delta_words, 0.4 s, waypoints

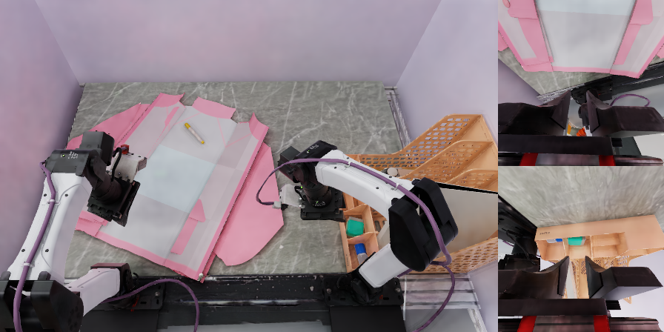R 251 826 360, 35 94 -3, 12 -1 99, 35. L -302 782 323, 6 99 14, 95 -1 -32, 34. Camera 937, 2 86 52, 100 -2 0

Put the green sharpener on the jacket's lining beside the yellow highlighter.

R right 14 down 11 away 3 tipnear 2 cw 3 tipright 10 open 24 L right 0 tipaway 0 close 1
